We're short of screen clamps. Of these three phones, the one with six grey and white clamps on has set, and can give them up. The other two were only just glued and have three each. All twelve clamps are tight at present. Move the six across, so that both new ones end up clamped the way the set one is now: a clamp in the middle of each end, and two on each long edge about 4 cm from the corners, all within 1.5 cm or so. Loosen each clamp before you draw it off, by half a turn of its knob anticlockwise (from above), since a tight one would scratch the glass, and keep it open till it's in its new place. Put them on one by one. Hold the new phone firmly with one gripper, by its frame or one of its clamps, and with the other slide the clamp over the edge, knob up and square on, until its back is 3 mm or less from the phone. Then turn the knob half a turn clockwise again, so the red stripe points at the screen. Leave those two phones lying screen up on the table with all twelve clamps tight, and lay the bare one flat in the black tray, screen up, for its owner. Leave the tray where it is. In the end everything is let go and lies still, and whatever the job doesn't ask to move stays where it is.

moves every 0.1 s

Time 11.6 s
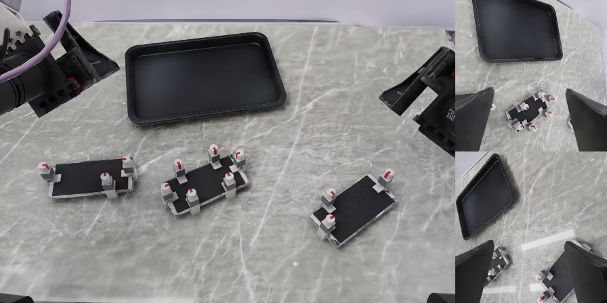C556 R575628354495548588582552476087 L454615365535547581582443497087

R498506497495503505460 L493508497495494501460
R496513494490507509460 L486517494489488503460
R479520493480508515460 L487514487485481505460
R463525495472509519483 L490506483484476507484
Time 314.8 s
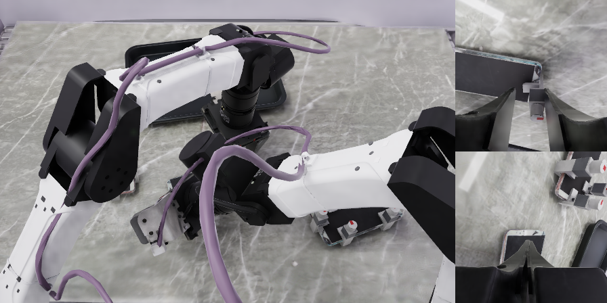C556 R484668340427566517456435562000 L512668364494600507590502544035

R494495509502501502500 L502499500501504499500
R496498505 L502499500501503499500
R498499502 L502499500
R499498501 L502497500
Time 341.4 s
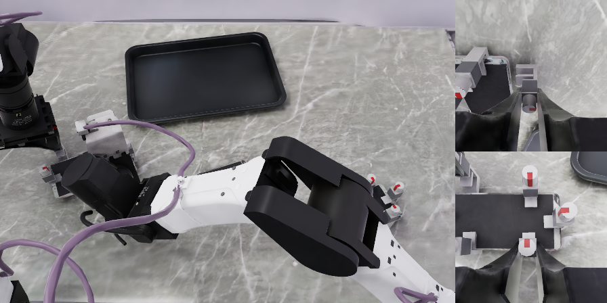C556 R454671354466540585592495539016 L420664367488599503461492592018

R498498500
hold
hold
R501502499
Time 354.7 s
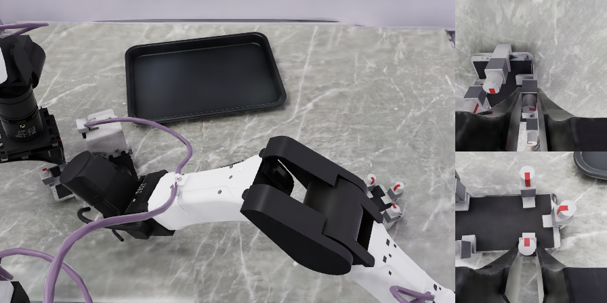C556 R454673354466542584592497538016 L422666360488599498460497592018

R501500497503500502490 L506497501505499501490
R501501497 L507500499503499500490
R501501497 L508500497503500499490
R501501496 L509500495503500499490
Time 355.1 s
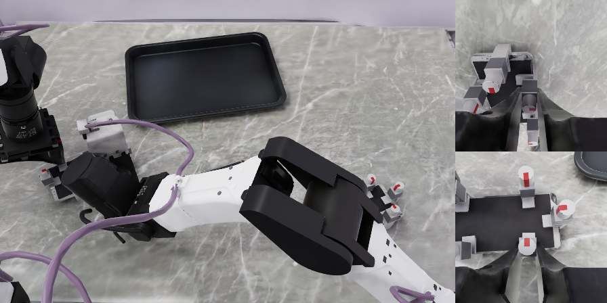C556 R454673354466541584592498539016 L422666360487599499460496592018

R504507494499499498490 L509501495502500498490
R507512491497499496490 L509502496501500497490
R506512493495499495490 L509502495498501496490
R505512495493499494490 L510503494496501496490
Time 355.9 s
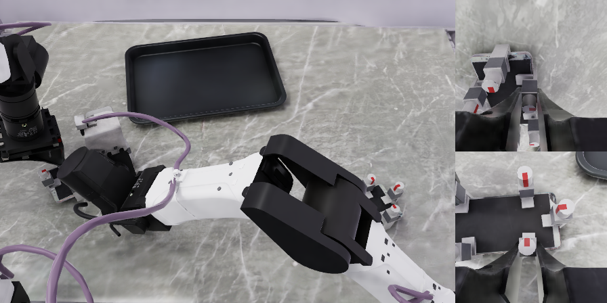C556 R453673355467546582592497539016 L422666360487599495460500592018

R501507498497500498490 L507501502500500496490
R502507498497500498490 L507500502500500496490
R502507498 L506500502500500496490
R502507498 L506500502500500496490
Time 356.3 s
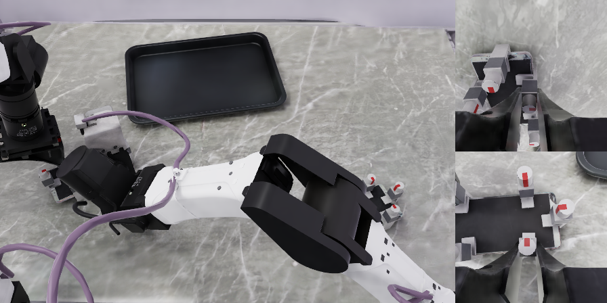C556 R453673355467546582592497539016 L422667360488599495460500592018

R502507498 L506500502501500496490
R502507497 L505500502501500497490
R502507497 L505500502
R502507498 L505500502
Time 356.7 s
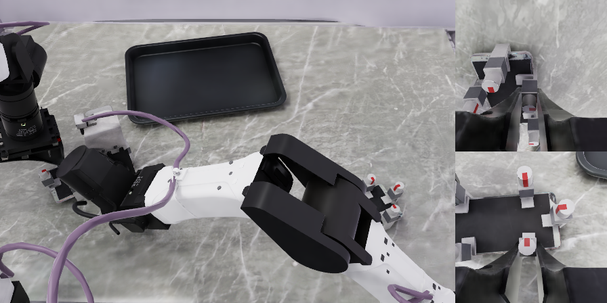C556 R453673355467547582592497539016 L422667360489599494459501591018

R501506498 L505500502
R501506498 L505500502
R502506497 L504500502
R502506497 L504500501
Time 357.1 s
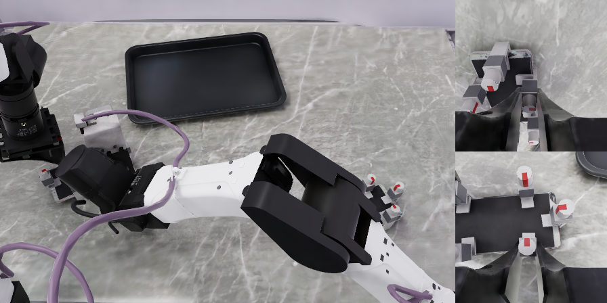C556 R453673355467547582592497539016 L423667360490599495459501591018

R502506497 L503500501
R502506497
R501506497
R502506497
R501505498 L500500501500500500523
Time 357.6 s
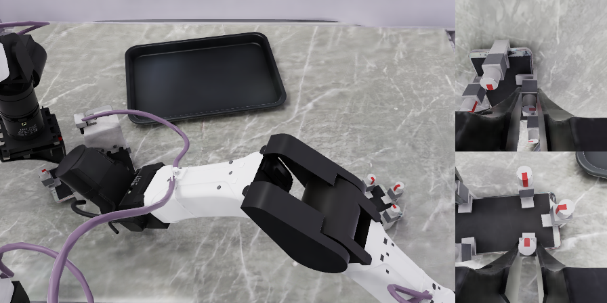C556 R453673355467547582592497538016 L423667360491599495459501591018

R501504499499500500490 L500500502501500500523
R501504499499500500527 L500502500500502500522
R501504499499500499527 L493506499499503505500
R501504499500500499525 L487503498499507507500
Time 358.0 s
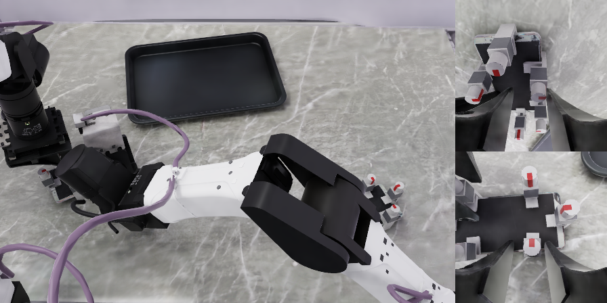C556 R452673354465548581592499540040 L428666360499600495462505592040

R504504500 L485501497498510508500
R505504500 L483495500500513509500
R506505500 L483491502501514509500
R508504499500502497500 L482490504502511509494
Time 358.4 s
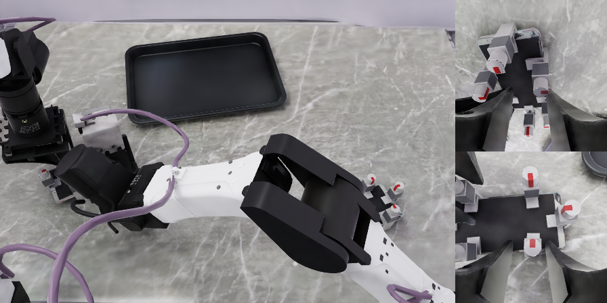C556 R452673354465548581592499540042 L428665360499600494474506596039

R511504497500503496500 L481490506503508509494
R516495490499503495500 L481493505503505510495
R519484482499503495500 L481495505503502510500
R519471477499503496500 L481497504503500510500
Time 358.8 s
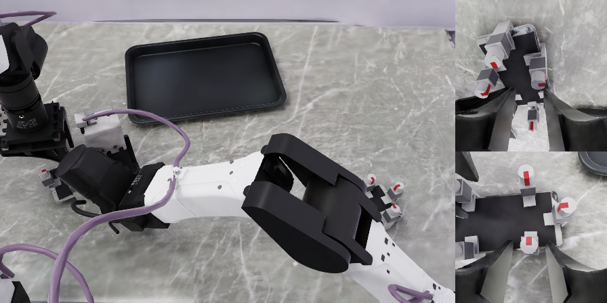C556 R454673354468549581592498538042 L428663360499600494480506598034

R516457473500502498500 L481498504503499510500
R507453479 L481498505503499510500
R491437487506500509500 L481498505504499510500
R486436492507500512500 L481498505503499510500
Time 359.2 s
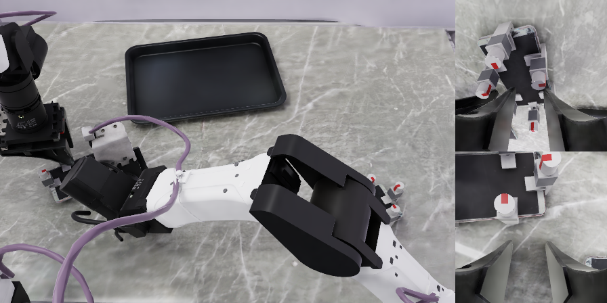C556 R462677348475558578592488538042 L428663360499600494480506598034

R483436497508500515500 L482498505503499509500
R482436499508501516500 L485499505503499508500
R481436499508501516500 L488499504503499506500
R480436500508501516500 L493500503502499504500
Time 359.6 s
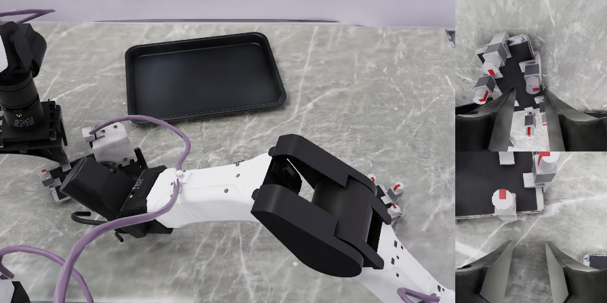C556 R462676347476559578592487538042 L425662361492600496480502598034

R480436500508500516500 L496500501
R480437500508500516500 L498502499
R482443502507501515500 L500502498
R486455504506501513500 L501502498
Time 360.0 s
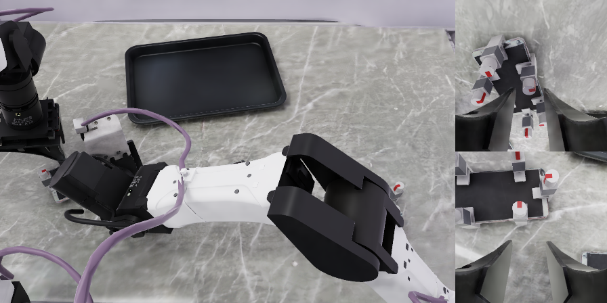C556 R459666346471553580592492538042 L424662362490599498480500598034

R491473505504501509500 L501502498
R494489504502501505500 L501502498
R498500502 L501502498
R499504501 L501502498
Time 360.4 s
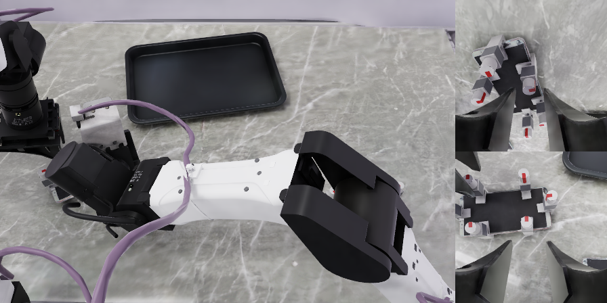C556 R457660347469548582593497537042 L424662362490599498480500598034

R500504500 L501502498
R500504500 L501502498
R500504500 L501502498
R500504500 L501502498
R500504500 L501502498
R500505500 L501502498
R500505500 L501502499
R500505499
R500505499
R501506499
R501506499
R501506499 L499501499
R501506499 L496502499
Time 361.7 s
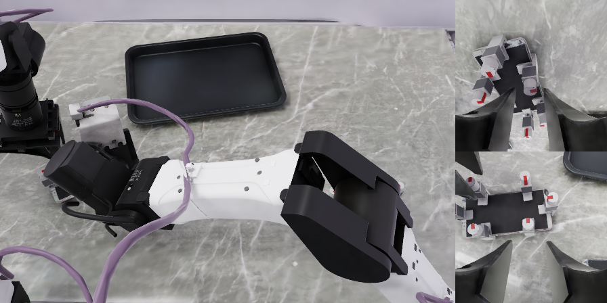C556 R457659348469547582593498537042 L424662362490600497479501598034

R501506499 L496502499
R501505499 L497502499
R501503499
hold
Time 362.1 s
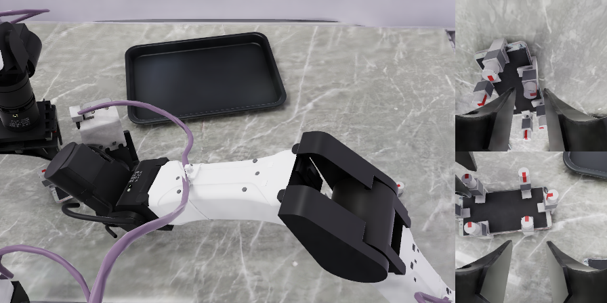C556 R457661347469548582593497537042 L423662361491600497478501598034

hold
hold
hold
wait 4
L501501501500501501474
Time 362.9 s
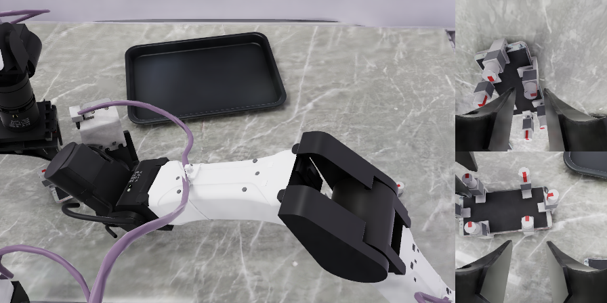C556 R457661347469548582593497537042 L423662361491600497479501598031

L501501501500501501474
L500501500499500501482
L499501500499500500495
L499500500499500500495
L499500500499500500495
L500500501
